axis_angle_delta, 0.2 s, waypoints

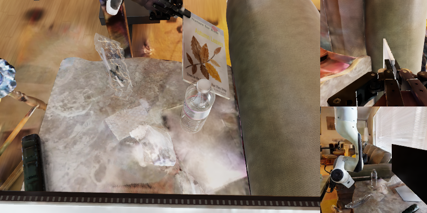R 295 242 137, 9 85 -52, 8 51 85, 7. Camera 806 152 575, -46 2 -89, 4 100 0

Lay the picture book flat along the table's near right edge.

position: -1.1 -4.3 3.8; rotation: 0.67 -0.74 0.02 1.7; gripper: 0.0
